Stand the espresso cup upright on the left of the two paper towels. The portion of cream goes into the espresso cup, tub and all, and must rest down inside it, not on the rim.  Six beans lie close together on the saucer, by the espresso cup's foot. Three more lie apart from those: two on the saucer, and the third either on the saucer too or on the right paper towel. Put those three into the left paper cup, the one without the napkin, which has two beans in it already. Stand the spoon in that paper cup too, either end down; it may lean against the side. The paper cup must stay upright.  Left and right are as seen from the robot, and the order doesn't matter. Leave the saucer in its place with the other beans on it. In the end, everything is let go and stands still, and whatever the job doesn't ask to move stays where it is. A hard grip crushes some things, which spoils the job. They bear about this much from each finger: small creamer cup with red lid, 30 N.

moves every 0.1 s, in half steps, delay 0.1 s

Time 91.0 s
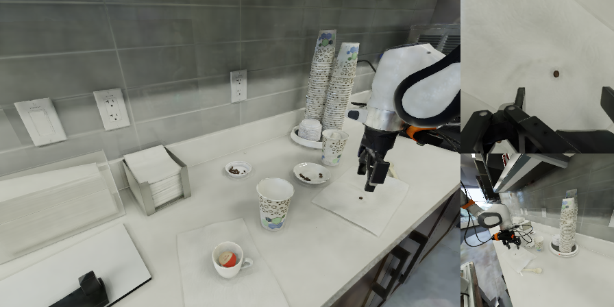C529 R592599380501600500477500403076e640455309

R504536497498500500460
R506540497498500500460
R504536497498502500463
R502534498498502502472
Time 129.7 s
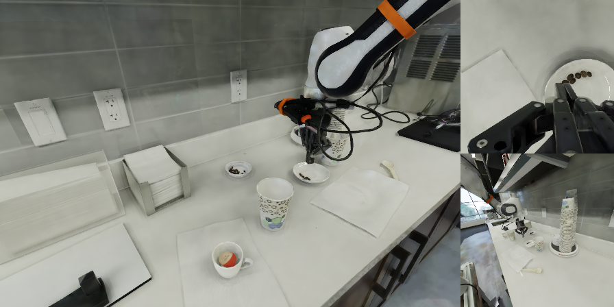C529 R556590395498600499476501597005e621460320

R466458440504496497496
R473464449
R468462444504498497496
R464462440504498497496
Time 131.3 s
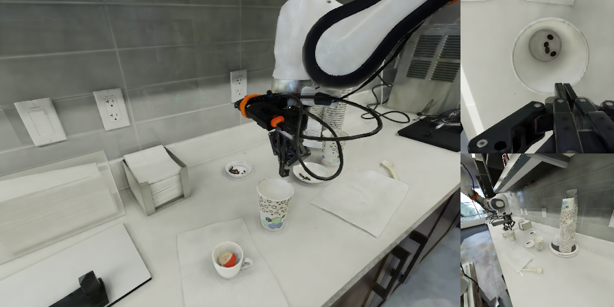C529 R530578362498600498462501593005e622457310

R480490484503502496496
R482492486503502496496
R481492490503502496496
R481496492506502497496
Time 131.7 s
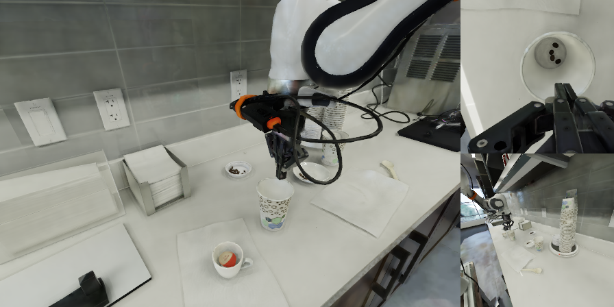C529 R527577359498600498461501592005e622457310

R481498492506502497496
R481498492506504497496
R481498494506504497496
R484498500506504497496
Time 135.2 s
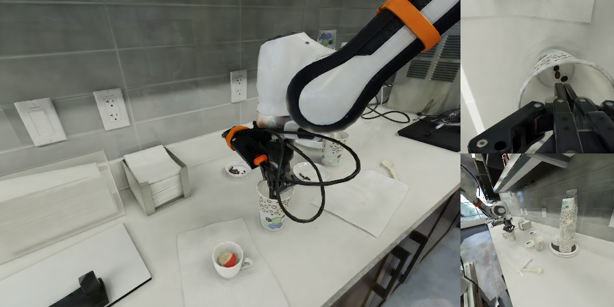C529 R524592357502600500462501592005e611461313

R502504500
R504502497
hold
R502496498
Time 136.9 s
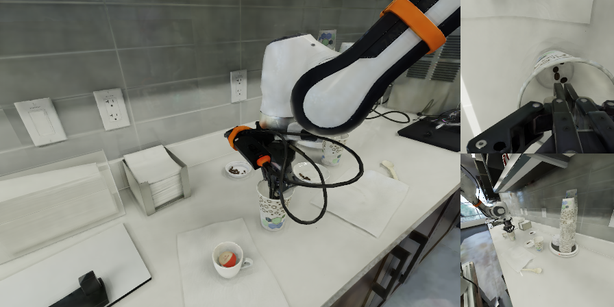C529 R524593357499600500462500592011e612461313

R500494500500500498510
R500460500
R500428500
R524404517494494503500
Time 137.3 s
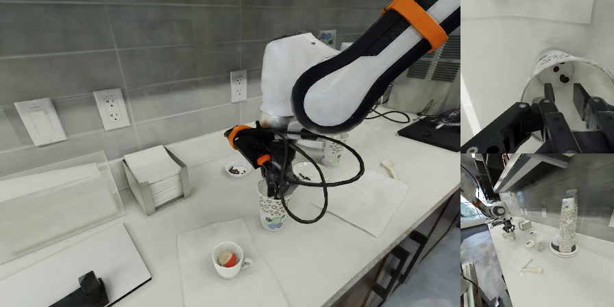C529 R524591357499600500462500592027e614460313

R549394532491488509500
R572420545487484512500
R589450551487482512500
R595476548487482510500
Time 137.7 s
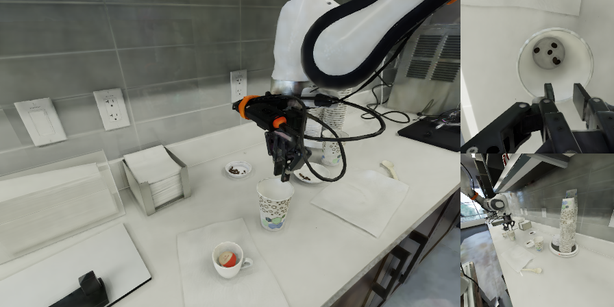C529 R530578362495600495456502590027e623457310

R592494542487482510500
R588500541485482510500
R584500539487482510500
R584502539487482510500
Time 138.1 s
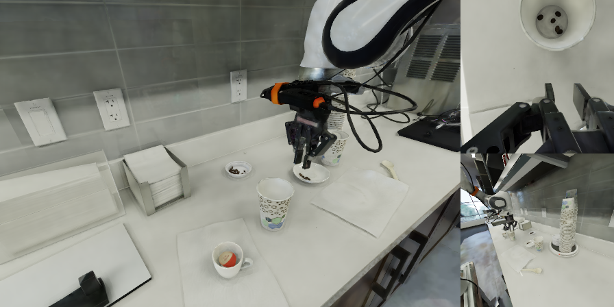C529 R545576371489599487447505585027e631455309

R584502541487482510500
R580502540487484510500
R580504542485484510500
R578506542485484510500
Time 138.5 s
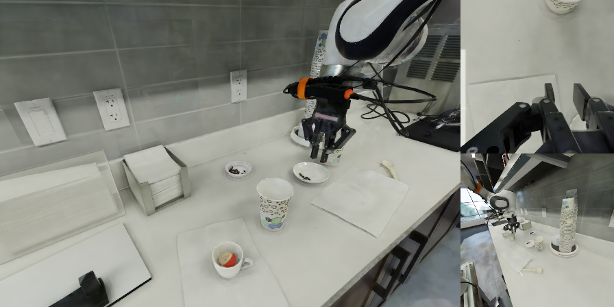C529 R556576377486597481440507580027e634455310

R574506541487484510500
R572508545487484510500
R573510549487484510500
R567510550487484508500
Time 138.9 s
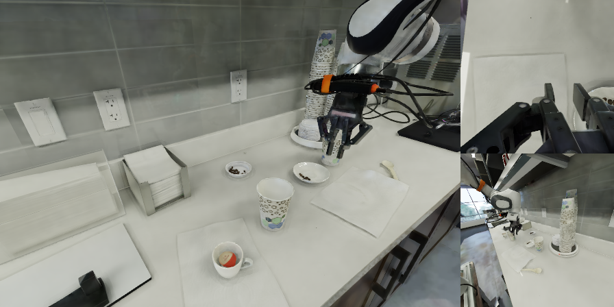C529 R569577382481594473433508574027e636455312

R568514556487484508500
R571518561487484506500
R562520558486486504500
R567524562486484504500
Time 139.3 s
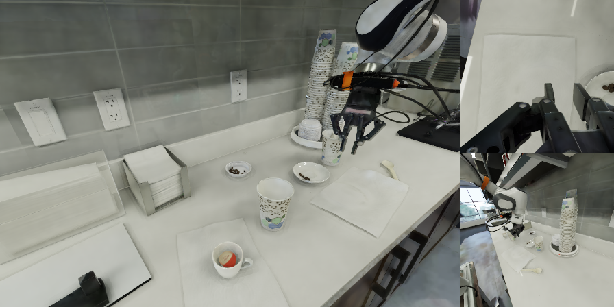C529 R581577388477591465426507567027e636456316

R569526564486484504500
R562524558488486504500
R567526562486486504500
R571526563486484504500
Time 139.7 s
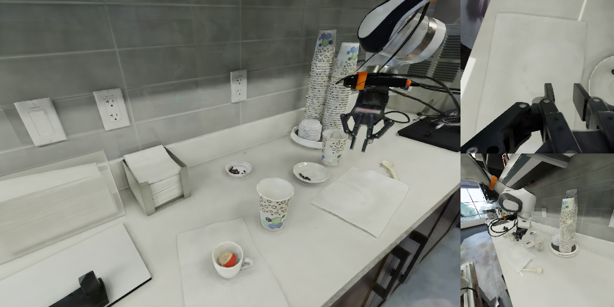C529 R590579393475588460422506562027e633458321

R562524558488486502500
R567526562486484502500
R571528563486484502500
R560526557488486500500
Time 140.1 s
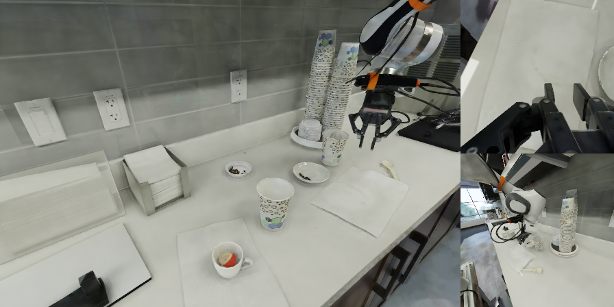C529 R600581399474585453417505556027e630461329

R566530560488486500500
R573530561486484502500
R557526551488488500500
R564530556486488502500
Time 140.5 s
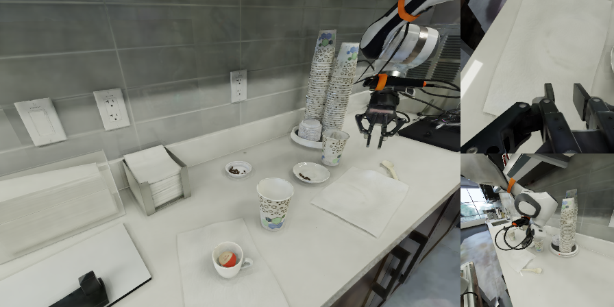C529 R609583405474581448413504549027e627466338

R570532557486486502500
R577534563484482502500
R581538566484482502500
R579542564484482502500
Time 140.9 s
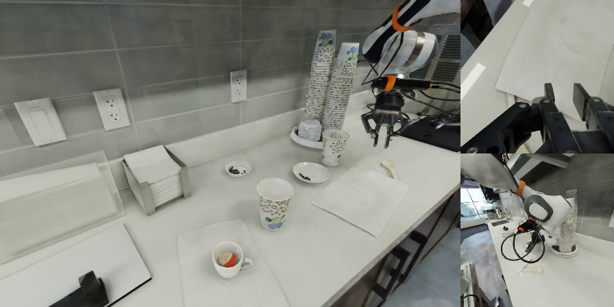C529 R618586410473577442410501543027e627473347

R575544563484482502500
R570544559484482500500
R564542554486484500500
R550536544489486495500
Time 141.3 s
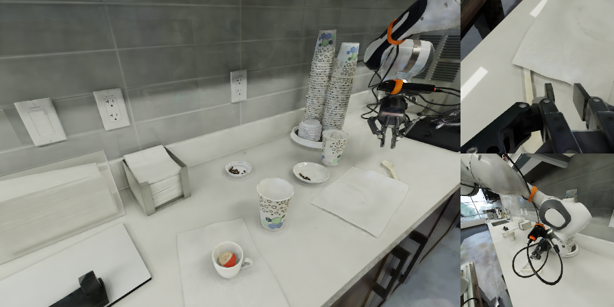C529 R629590417473572436407498537027e629482358

R543534537489488495500
R536530532491488493500
R534526528491488493500
R531524524493490493500
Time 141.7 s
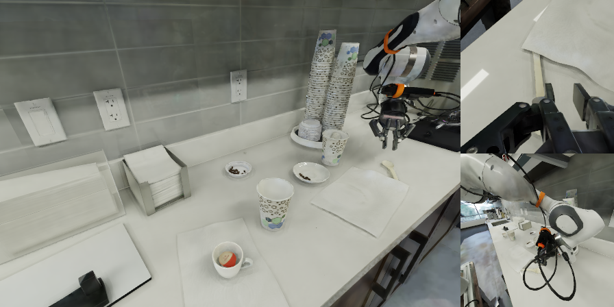C529 R633593421474569433406496533027e631490365

R531524520493490491500
R528526516493490491500
R526526515493490491500
R526528515493490491500
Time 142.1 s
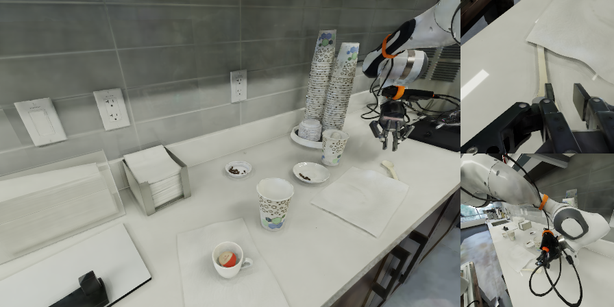C529 R635595423474568431405495531027e632494367

R526526513493492491500
R524522511492492489500
R521516509492494489500
R519512508494494489500
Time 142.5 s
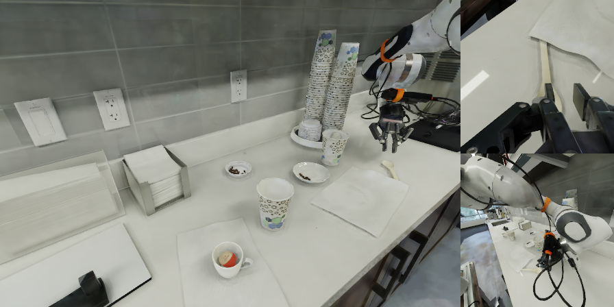C529 R636598424474567430405494530027e633498369

R519510506494494489500
R517510506496494488500
R515510504497496490500
R509508505497498492500
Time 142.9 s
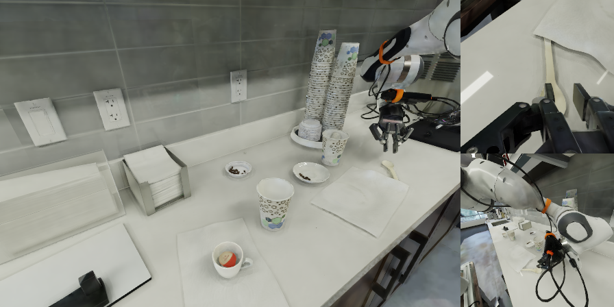C529 R638598424477566429404496528027e633499370

R504504501497500494500
hold
hold
hold
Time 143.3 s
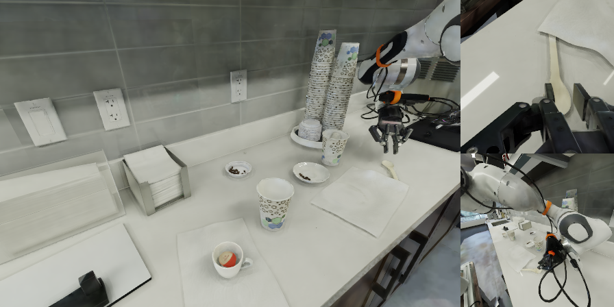C529 R639599424480566428404499526027e632501371

hold
hold
hold
hold
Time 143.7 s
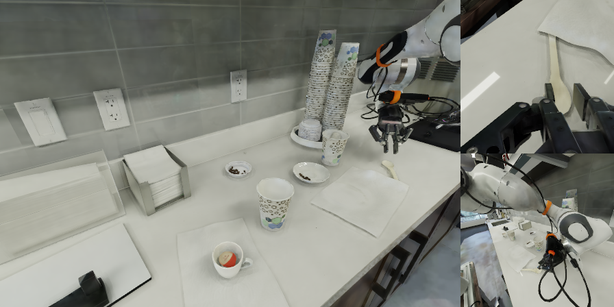C529 R639599425480566428404500527027e632501371

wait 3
R493504479
R487512459
R482518442
R480522436
R483516448
R488518455
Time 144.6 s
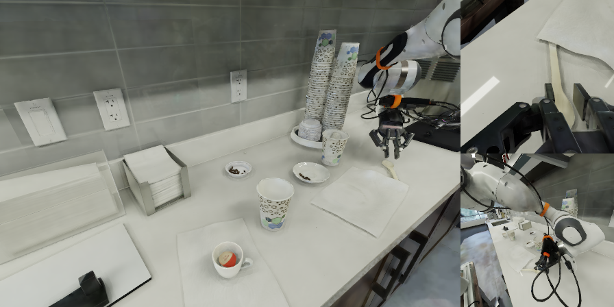C529 R637602419479564426404500528027e631498369

R493520461506500499500
R495522464506500499500
R498524472506500499500
R497522480506498501500
